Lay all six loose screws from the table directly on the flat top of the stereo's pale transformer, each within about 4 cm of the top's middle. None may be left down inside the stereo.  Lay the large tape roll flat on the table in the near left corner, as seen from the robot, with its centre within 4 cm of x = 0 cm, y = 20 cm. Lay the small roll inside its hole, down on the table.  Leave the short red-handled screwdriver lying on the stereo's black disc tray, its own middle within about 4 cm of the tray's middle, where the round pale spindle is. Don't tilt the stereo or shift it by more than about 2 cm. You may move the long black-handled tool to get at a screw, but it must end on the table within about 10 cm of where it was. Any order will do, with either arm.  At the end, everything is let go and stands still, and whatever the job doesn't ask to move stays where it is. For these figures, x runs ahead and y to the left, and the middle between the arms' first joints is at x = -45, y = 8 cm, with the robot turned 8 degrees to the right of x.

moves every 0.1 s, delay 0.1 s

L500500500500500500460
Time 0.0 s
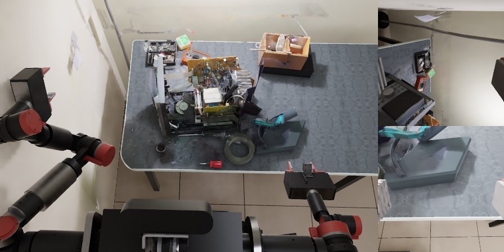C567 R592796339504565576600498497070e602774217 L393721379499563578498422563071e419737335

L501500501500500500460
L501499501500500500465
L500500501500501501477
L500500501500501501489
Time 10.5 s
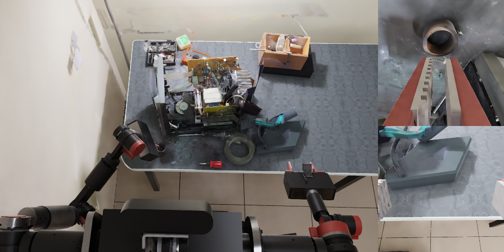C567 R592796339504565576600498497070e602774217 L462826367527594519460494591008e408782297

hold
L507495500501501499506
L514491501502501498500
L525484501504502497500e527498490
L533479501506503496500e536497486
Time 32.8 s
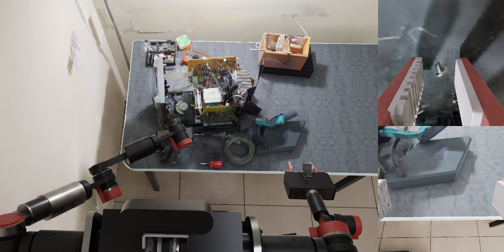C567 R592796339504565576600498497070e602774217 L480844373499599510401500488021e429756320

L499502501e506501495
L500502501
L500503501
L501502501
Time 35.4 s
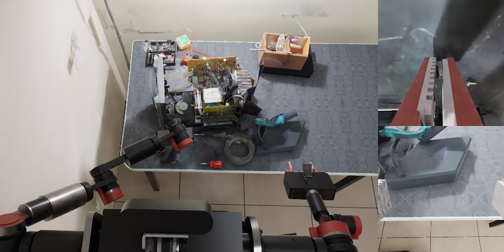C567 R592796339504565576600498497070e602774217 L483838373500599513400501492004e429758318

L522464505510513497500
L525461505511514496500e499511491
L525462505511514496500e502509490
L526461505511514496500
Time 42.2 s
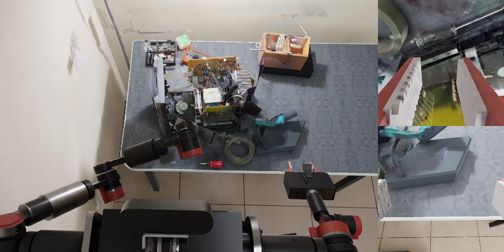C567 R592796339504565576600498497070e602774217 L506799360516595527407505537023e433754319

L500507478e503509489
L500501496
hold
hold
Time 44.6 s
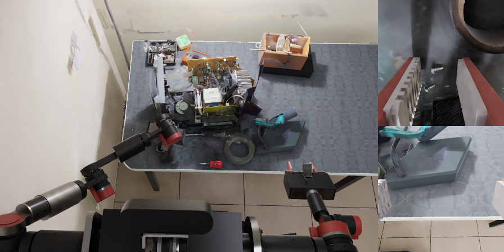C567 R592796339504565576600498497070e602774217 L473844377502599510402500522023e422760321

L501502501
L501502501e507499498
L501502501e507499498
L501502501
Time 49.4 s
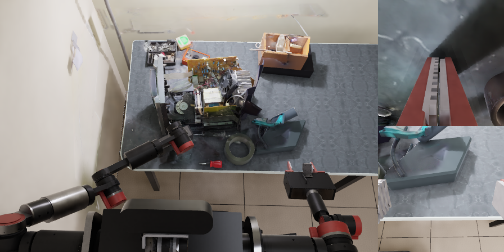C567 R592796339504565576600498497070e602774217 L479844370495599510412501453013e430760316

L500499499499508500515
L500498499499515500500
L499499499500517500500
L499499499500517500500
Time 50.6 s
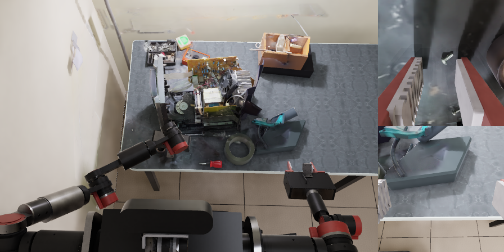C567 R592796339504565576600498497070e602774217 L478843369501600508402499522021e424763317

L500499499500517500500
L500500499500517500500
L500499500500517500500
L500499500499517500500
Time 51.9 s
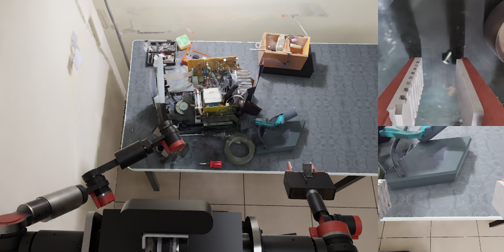C567 R592796339504565576600498497070e602774217 L478843368505600506418500557021e421764317

L498501499500504500500
L497501500500505500500
L497501500500505500500
L498501499500505500500
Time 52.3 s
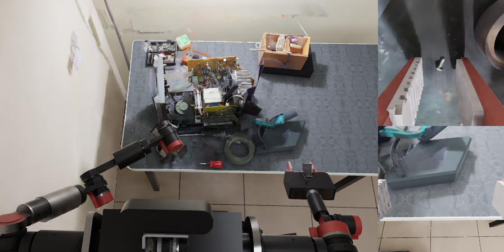C567 R592796339504565576600498497070e602774217 L477844368505600506422500562021e420765317

hold
L500501501e496497504
L500502501e497497505
L500502502
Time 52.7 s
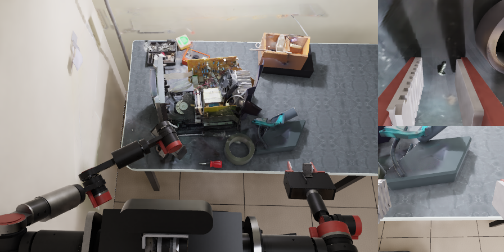C567 R592796339504565576600498497070e602774217 L477844367505600506424500564021e419764318

L501503501
L501502501
L501502501
L501503501
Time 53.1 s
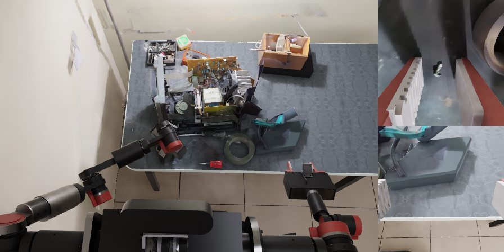C567 R592796339504565576600498497070e602774217 L477845368505600506423500564021e419764318

L500500500
L500500500
L499502499
hold
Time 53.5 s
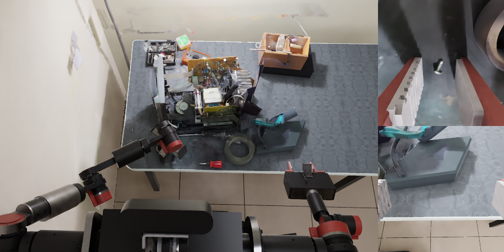C567 R592796339504565576600498497070e602774217 L477845368505600506424500565021e419764319

hold
L500502500
hold
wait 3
L501500500500500500478
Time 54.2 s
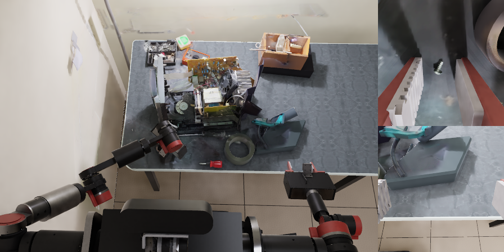C567 R592796339504565576600498497070e602774217 L477845368505600506423500564021e419764319

L501500500500500500478
L500501500500500500487
hold
hold
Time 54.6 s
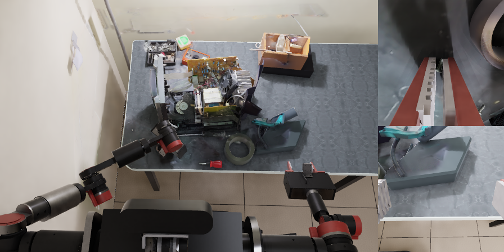C567 R592796339504565576600498497070e602774217 L477845369505600507424499564005e419764319

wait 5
L499497498500500500506
L498493496
L500491497
L503490499
L510478501503500497500
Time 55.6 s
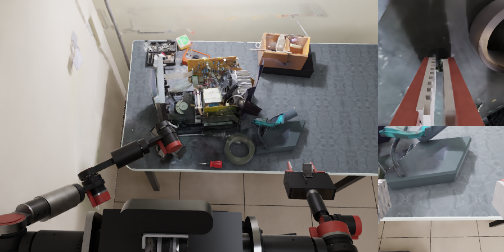C567 R592796339504565576600498497070e602774217 L476842367505600506423500564005e418765318

L517467503506500494500
L522462504507500493500
L524459505508500492500
L526457506509500491500
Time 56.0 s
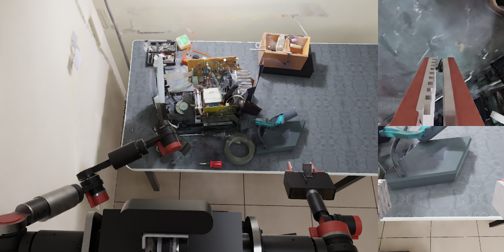C567 R592796339504565576600498497070e602774217 L486826369515597516423501564005e417765318

L527457506510500491500
L526458507509500492500
L525460508508500492500
L525462511508500492500
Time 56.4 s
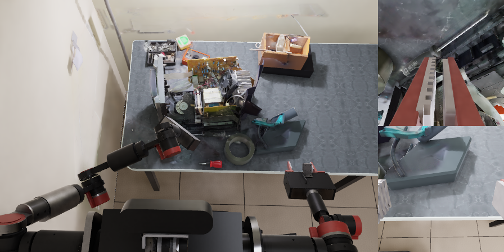C567 R592796339504565576600498497070e602774217 L497806373528591530423503563005e420764318

L524464514508500493500e513495499
L522467518508500493500e513494499
L522470520508500493500
L521474523507500493500
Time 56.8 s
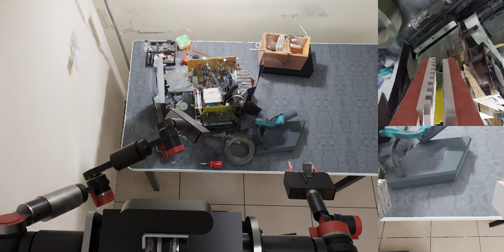C567 R592796339504565576600498497070e602774217 L506794379536584539423504563005e423761319

L520475528508500493500
L521474533507500494500
L522473536506500495500
L514482521504501497500
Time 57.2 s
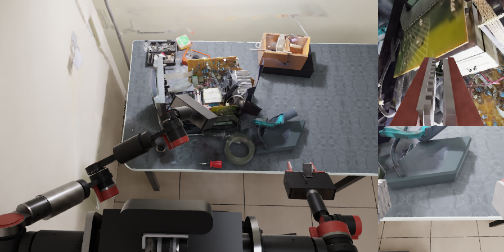C567 R592796339504565576600498497070e602774217 L515783393543576548423504563005e426756322

L505494505
hold
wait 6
L502504502e500498501
L507512508e500494505
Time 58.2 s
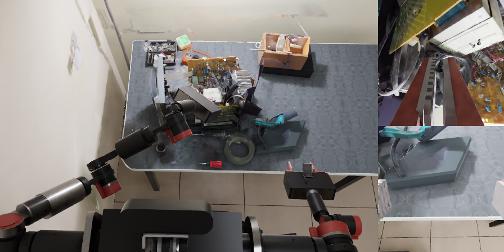C567 R592796339504565576600498497070e602774217 L516782395545575548424504564005e428752324

L509521516e500488508
L507524521e501486510
L503521521e501486509
L500513515e500490506
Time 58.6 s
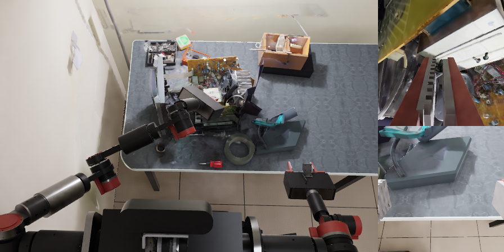C567 R592796339504565576600498497070e602774217 L519792402545575548424504564005e428749326

L500505507e500496502
hold
hold
hold
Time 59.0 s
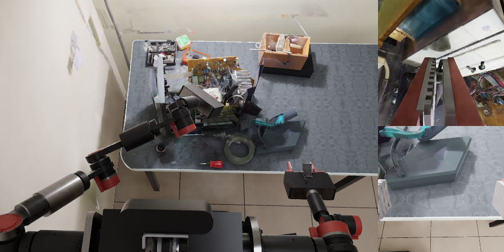C567 R592796339504565576600498497070e602774217 L519794404545575548424504564005e428747327

hold
L500501500
L500502500
L500502500
L500502500
L500503500
L500503500
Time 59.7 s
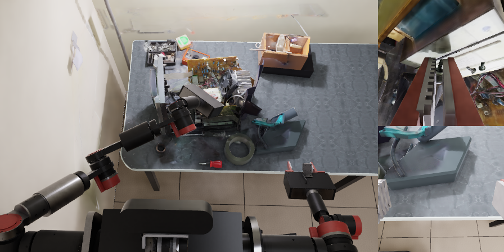C567 R592796339504565576600498497070e602774217 L519794404545575548423504564005e428747327

L500503500
L500503500e502504496
L500503500e502504496
L500503499
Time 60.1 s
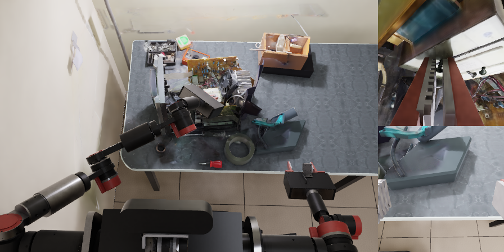C567 R592796339504565576600498497070e602774217 L520795404545575549424504564005e429748327

L500500500
hold
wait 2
L500500500500500500514
L500500500500500500506
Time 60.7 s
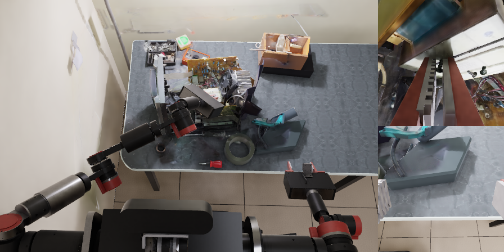C567 R592796339504565576600498497070e602774217 L520795404545575549424504565009e429748326

L499495498
L498489497
L498488494500500500513
L497488492500500500513
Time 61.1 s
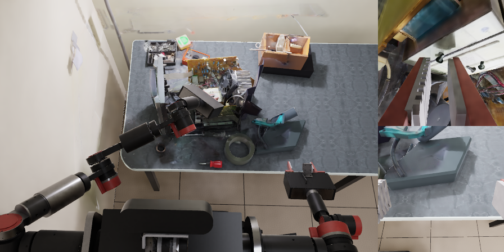C567 R592796339504565576600498497070e602774217 L519791402545575548424504564020e427749326

L493484483500500500507
L489480474
L486478467497495501500
L484477464494490502500
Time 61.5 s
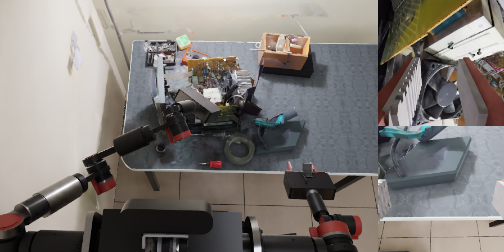C567 R592796339504565576600498497070e602774217 L514784393543577548421505561024e426752325

L484476463494489502500e518509484
L485476462494489502500e522508482
L486476461493489501500
L486475462493490501500
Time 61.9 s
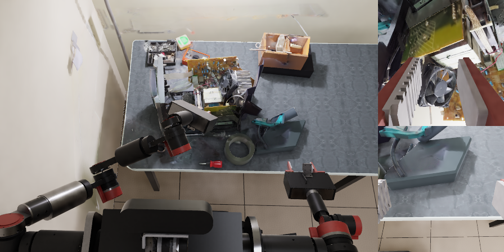C567 R592796339504565576600498497070e602774217 L507774377532582547412508547024e432754320

L485475462493490502500
L485475462494489502500
L492485478497494501500
L499496494
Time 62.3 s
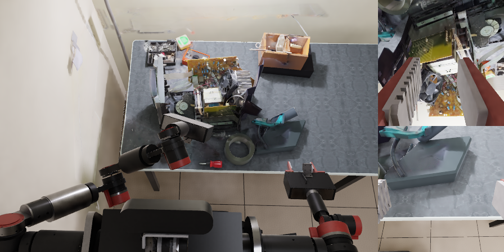C567 R592796339504565576600498497070e602774217 L502764363525586544406509534024e438752317

hold
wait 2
L500503501e499500500
L502512505498498500500e498501501
L503524510496495501500e497500502
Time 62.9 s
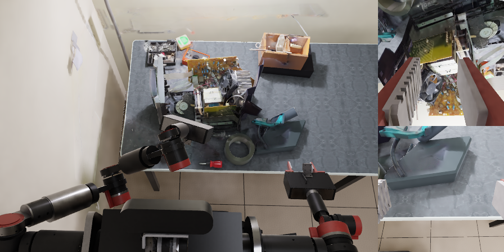C567 R592796339504565576600498497070e602774217 L502767364524587544406509533024e438752317

L503535514494493502500e496500502
L500546517493492503500e495501503
L496555519492490503500e494502503
L491563519491488503500e493502504
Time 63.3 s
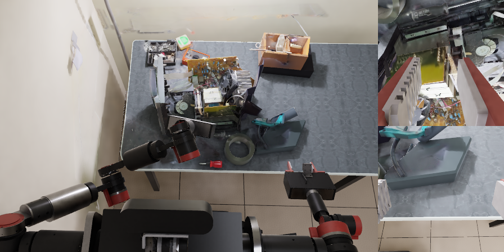C567 R592796339504565576600498497070e602774217 L502789372514592536402508517024e435753318

L485568518491486503500e492501504
L479571516491485503500e492501504
L473571513490484503500e492501504
L468567509491484502500e492501504
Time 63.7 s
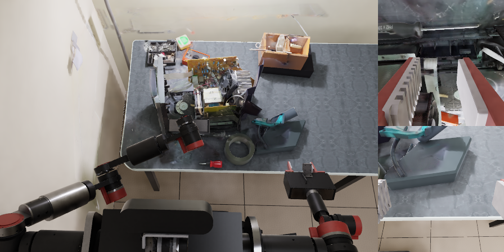C567 R592796339504565576600498497070e602774217 L492819378503597524400505494024e432754320

L465560506493484502500e491502504
L465553503494485502500e493501503
L469543501495488502500e495501502
L476531500496491501500e497500502
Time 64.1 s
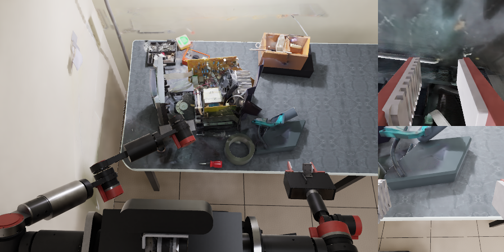C567 R592796339504565576600498497070e602774217 L480839379497599517403501475024e430754321

L486517500498494501500e498500501
L495506500e500499501
hold
hold
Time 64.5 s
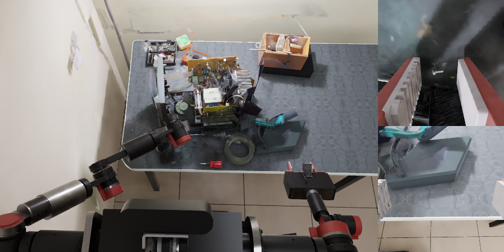C567 R592796339504565576600498497070e602774217 L476843379495599515405500470024e429754322

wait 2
L500501501
L500502502500501499500
hold
L499502501
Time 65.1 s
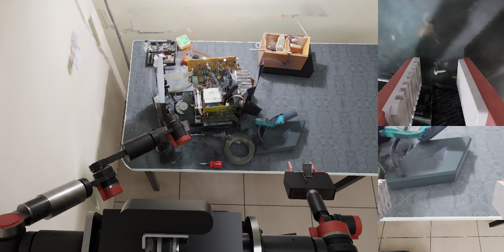C567 R592796339504565576600498497070e602774217 L476843380496599515404500471024e429754322

L500502501
L500502502
L500502502
L500502501e505499497
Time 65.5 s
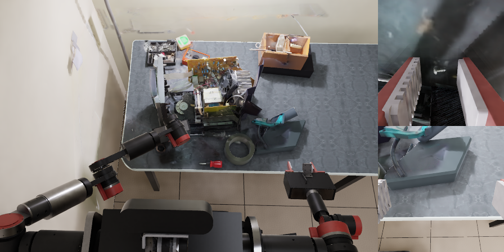C567 R592796339504565576600498497070e602774217 L476844381496599515404500471024e430753322

L499502501e505499497
L500502501
L500503501
L500502502
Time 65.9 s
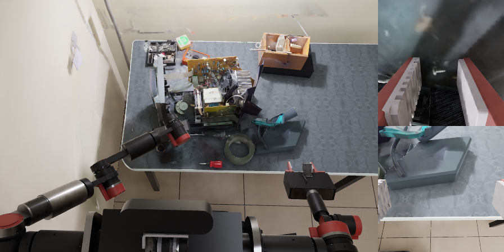C567 R592796339504565576600498497070e602774217 L476845381496599514404500471024e431753322

L500500500
L500500500
L499502500
hold
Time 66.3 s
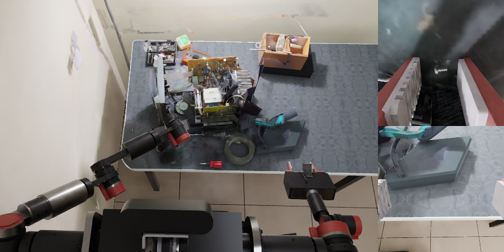C567 R592796339504565576600498497070e602774217 L476845381496599515404501471024e431753322

hold
L500502500
hold
hold
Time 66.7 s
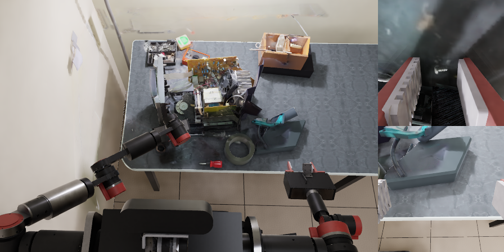C567 R592796339504565576600498497070e602774217 L476845381496599515404500471024e431752322

hold
hold
L500501500500500500476
L500501500500500500476
L498501499500500500484e502498500
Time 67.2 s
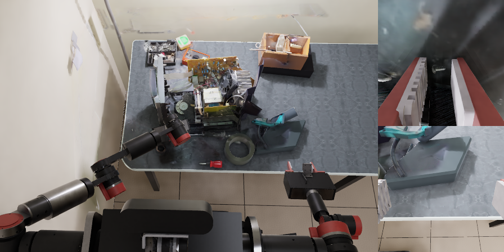C567 R592796339504565576600498497070e602774217 L475845381495599514404499471007e431753322

L501498500500500500493
L500500500500500500504
L500500500
L500503500
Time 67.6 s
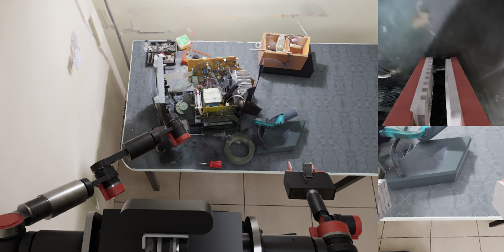C567 R592796339504565576600498497070e602774217 L475844381495599515404499471011e431753322

hold
hold
hold
hold
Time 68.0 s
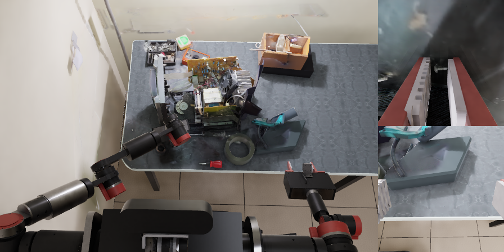C567 R592796339504565576600498497070e602774217 L475845381495599515404499471011e431753322

L500500500500500499489
L500500500500500499489
L500500500500500500494
L500500499500500500494
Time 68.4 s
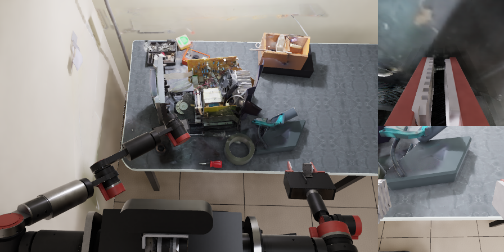C567 R592796339504565576600498497070e602774217 L475845381495599515404500471007e431753322

L500500500500500500494
hold
hold
hold
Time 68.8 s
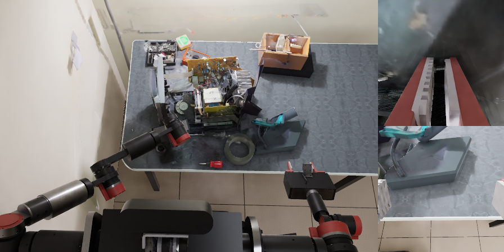C567 R592796339504565576600498497070e602774217 L475845381495599515404499471007e430753321

hold
L501496498500500500506
L502491496
L507484496501502499500
L511479497503505499500
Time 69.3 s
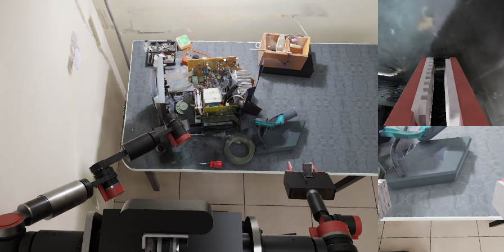C567 R592796339504565576600498497070e602774217 L477840380496599516404501472008e429755321

L515473498506510499500
L518468499508514498500
L520467500509516497500
L521467500509516497500e499513489
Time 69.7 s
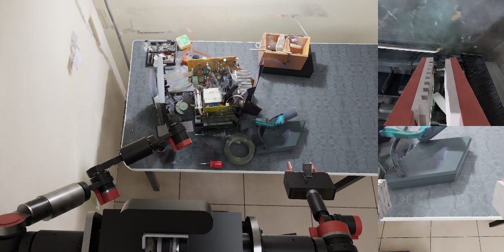C567 R592796339504565576600498497070e602774217 L485827380504596526401506491008e426760319

L520467500509515498500e503511487
L521467499509514497500
L521466500509515497500
L521466500509515498500
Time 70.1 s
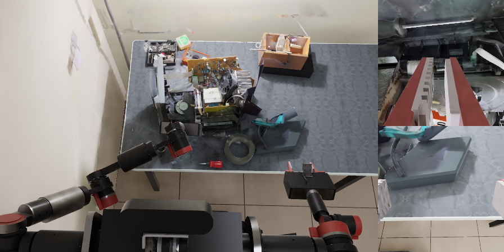C567 R592796339504565576600498497070e602774217 L495811380516591538402510518008e426763315

L521466500510515498500e505504493
L521466501510516497500e507505491
L522467500508515497500
L522466500509515497500
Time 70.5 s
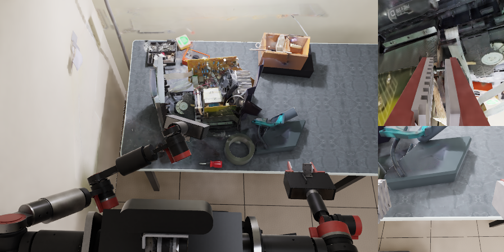C567 R592796339504565576600498497070e602774217 L502799380527585545408509538008e426764315

L521466502509515497500
L520466503509515498500e506497500
L517470504508513498500e507497499
L515476504506510497500
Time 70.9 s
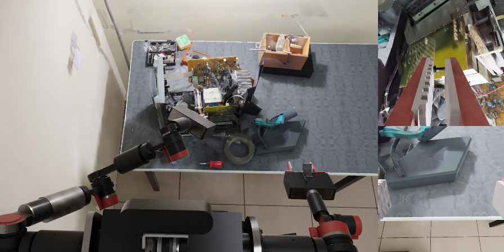C567 R592796339504565576600498497070e602774217 L511784380541578548419506559008e427761317

L511482510504506499500
L508486516502503500500
L504492510
L501497503
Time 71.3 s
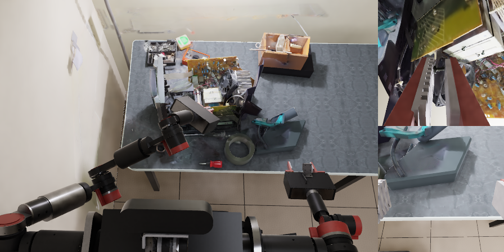C567 R592796339504565576600498497070e602774217 L514778385544575549423504564008e428758319

hold
hold
L502502502e501498501
L506508509e500494505
L509515518500502501500e499489510
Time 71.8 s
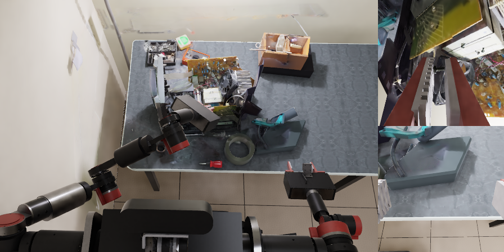C567 R592796339504565576600498497070e602774217 L515780386544576548423504564008e428756321

L509519526e498485513
L505521531e497483514
L500521534e496482514
L496518533500499499500e497483513
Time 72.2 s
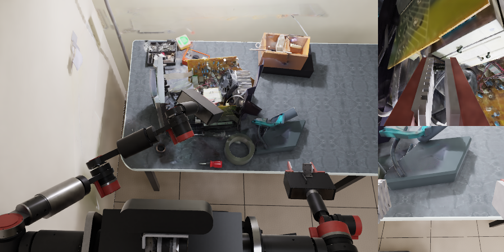C567 R592796339504565576600498497070e602774217 L518789398545576547425504566008e427751325

L494513528500498499500e498486510
L495507518e499491506
L498501507e499496502
hold
